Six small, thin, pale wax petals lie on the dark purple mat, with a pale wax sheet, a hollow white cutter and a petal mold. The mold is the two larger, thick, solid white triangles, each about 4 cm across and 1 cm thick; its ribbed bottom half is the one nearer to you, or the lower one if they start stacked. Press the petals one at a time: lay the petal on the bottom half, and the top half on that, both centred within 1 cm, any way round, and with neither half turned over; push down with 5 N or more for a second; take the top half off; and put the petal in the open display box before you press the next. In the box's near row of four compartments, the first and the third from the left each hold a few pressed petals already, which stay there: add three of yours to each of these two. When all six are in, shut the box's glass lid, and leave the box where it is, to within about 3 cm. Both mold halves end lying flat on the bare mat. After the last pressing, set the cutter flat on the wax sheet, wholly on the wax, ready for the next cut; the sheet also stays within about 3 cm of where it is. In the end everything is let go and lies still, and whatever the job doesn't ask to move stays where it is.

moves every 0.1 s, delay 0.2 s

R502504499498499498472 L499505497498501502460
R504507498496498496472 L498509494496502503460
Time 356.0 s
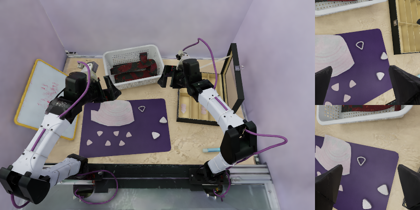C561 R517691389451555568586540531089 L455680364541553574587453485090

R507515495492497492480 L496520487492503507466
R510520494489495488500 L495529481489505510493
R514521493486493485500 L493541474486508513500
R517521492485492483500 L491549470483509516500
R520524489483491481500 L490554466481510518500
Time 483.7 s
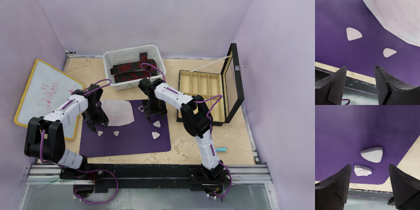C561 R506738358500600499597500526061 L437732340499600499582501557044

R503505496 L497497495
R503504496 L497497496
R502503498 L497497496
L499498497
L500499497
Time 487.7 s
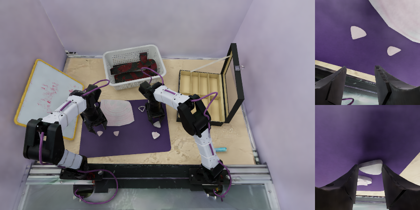C561 R507745356503600497597498524038 L435732338499600498583501556044

R491471451503502503490
R490479451503503502490
R487488464504504503490
R488492485504506504490
R491493496503506504490
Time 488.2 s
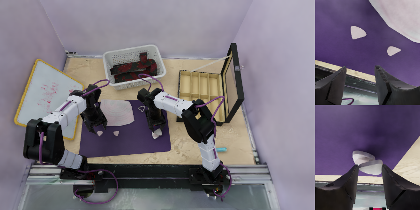C561 R508740342505600495596497526038 L435732338499600498583501556044

R492489502503505504490
R492487503503504504490
R493487502503503503490
R493487501503503503490
R494487501503502503490
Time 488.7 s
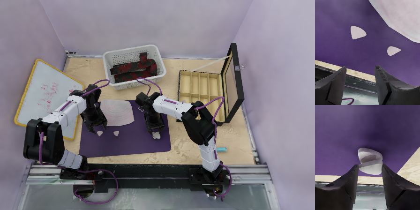C561 R507741339504600496597497524038 L435732338499600498583501556044

R496489502502502503490
R497493501
R498498500
hold
hold
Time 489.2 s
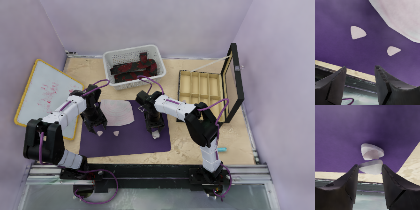C561 R506738340501600499598500521038 L435732338499600498583501556044

R498506502500497499490
R497511504500495499490
R497513503500495499490
R497516503500496499490
R498516501499496499490
R499514501499496499490
R500513500499496499490
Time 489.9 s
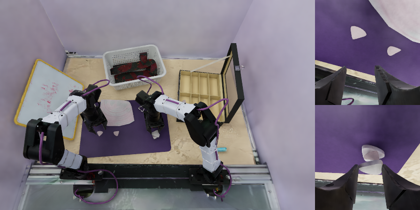C561 R505738340500600499598500521038 L435732338499600498583501556044

R500512499499497499490
R501512499498497498490
R501512498498497498490
R502511498498497498490
R501507498
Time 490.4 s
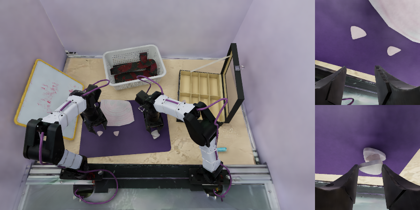C561 R505739341500600500598500522038 L435732338499600498583501556044

R500507499
R500508499
R501511498
R503513497
R504513496
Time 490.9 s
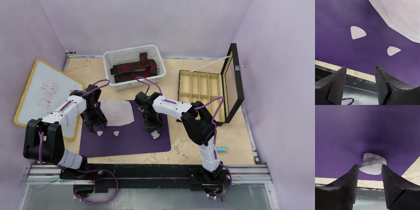C561 R504742341500600499597500524038 L435732338499600498583501556044

R504516496
R504516496
R504515496
R504515496
R504515496
R504515496
R504515496
R504515496
R504515496
R504515496
R504515496
R504515496
R504515496
R504515496
R504515496
R504515496
R504515496
R504515496
R504515496
R504515496
R504515496
R504510496
R504505496
R504500496
R504495496
R505489500
R505483504
R507480519
R509479535
R512491544
R517504545498502498490
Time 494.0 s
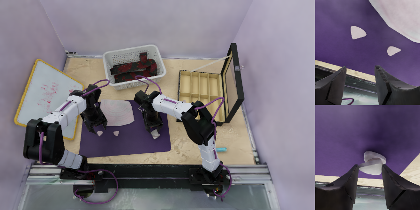C561 R504739344500600500597500526038 L435732338500600498583501556044

R516514528497500497490
R511516514497499498490
R506511505
R502507503
R502506502
